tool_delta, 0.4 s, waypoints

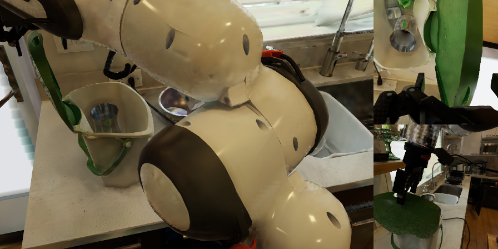R -302 344 647, -17 96 23, -89 -5 -45, 82. Camera 770, 1 64 76, 100 -1 0

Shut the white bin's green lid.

R502438515479499507486
